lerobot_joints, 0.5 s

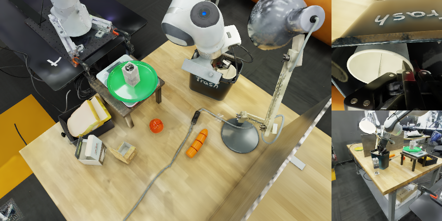R joints -26 47 43 -99 -11 141 -87, 676 195 135, 5 39 -92, -99 -12 -11, 5. Camera 892 -335 805, -31 34 -89, 74 67 0
{"j1.pos": -26.4, "j2.pos": 47.3, "j3.pos": 42.8, "j4.pos": -98.5, "j5.pos": -11.1, "j6.pos": 141.5, "j7.pos": -87.3, "grip.pos": 6}

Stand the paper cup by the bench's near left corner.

{"j1.pos": -41.5, "j2.pos": 28.3, "j3.pos": 56.2, "j4.pos": -111.1, "j5.pos": -1.0, "j6.pos": 133.8, "j7.pos": -89.6, "grip.pos": 0}
